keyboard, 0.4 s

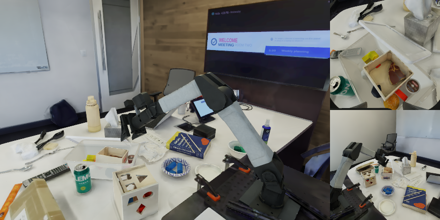R -161 435 793, -67 62 40, 65 24 72, 63. Camera 642, 1 34 94, 100 -3 0

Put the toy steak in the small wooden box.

> a1 s1
